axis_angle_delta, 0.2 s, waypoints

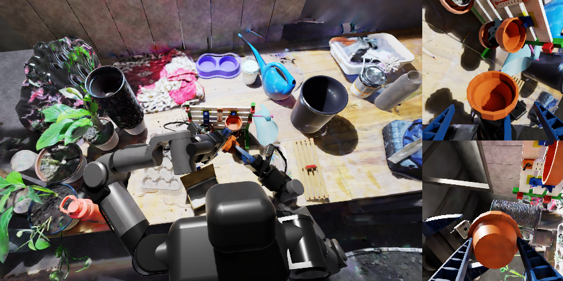R 358 -84 244, 66 69 30, 29 14 -95, 58. L 359 -37 292, 37 -47 -80, 51 -62 60, 97. Camera 19 30 1137, 39 -2 -92, -9 -100 -2

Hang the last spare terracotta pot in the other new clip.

right position: 0.0 -0.1 0.2; rotation: 0.40 -0.73 -0.55 0.3; gripper: 1.7
left position: 0.0 0.0 0.0; gripper: 9.7
